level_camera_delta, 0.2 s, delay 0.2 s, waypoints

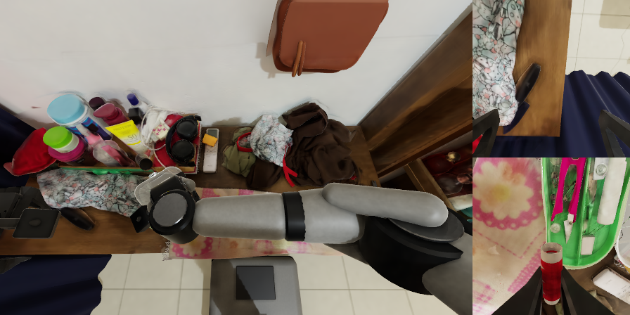R -124 517 111, 1 100 1, -55 0 83, 15. L -395 402 35, -3 100 -1, 3 -1 -100, 89. Camera 630, 0 90 43, 100 0 0

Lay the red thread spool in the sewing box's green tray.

R458522497499498501485 L502500501500501499499
